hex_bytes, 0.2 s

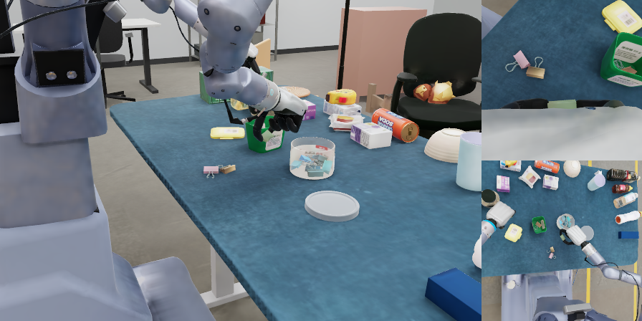R 52 327 940, -46 79 41, 57 -9 81, 31, tips -19 96 116, -36 122 141, -32 79 89, -45 82 71, -59 81 57. L -6 283 1245, -10 96 -25, 98 5 -20, 53, tips -2 89 126, 14 134 146, 18 81 91, 33 83 75, 50 82 65. Camera 413, 0 38 93, 100 0 0

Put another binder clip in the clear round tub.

76C8E672E8398247F2D6D8008008008008008008008008008008008008008008008008008008008008006D9800800800800800800800800800800800800800800800
